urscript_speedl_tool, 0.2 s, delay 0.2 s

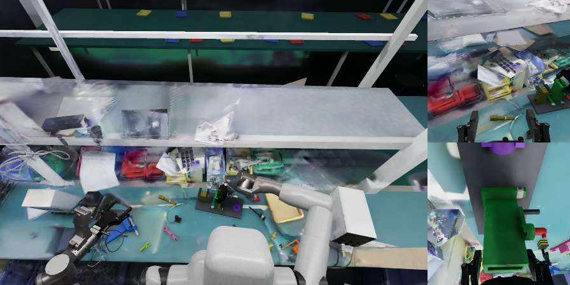R 34 1065 487, -49 87 11, -21 0 -98, 66. L -374 806 319, 38 28 88, 92 -3 -39, 70. Camera 1192, 1 77 63, 100 -1 0

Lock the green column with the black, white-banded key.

speedl(in_tool([0.036, 0.004, -0.126, 0.05, 0.05, 0.10]), a=5) # right
rq_move(16) # right
speedl(in_tool([0.000, 0.000, 0.000, 0.00, 0.00, 0.00]), a=5) # left
rq_move(0) # left
